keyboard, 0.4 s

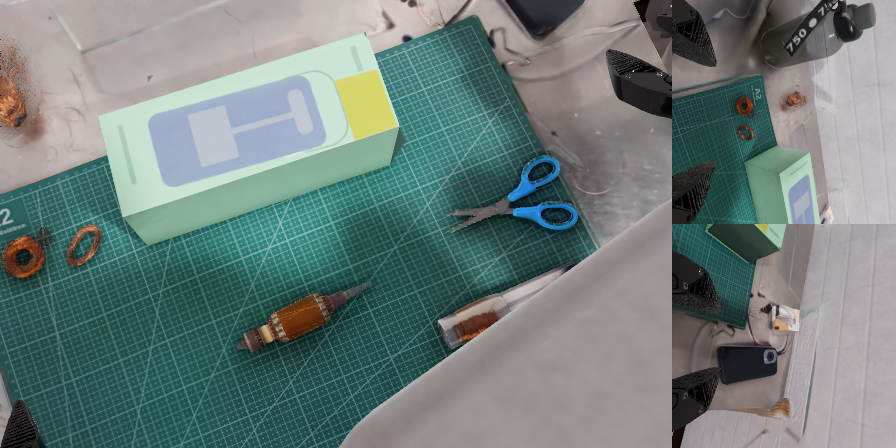R 273 648 332, -45 60 66, 83 0 56, 57. L -299 642 14, -6 59 81, 100 1 7, 92. Camera 826, 0 97 24, 100 0 0

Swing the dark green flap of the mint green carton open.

R> a46 f23 s21 k2 e3 l1 x12
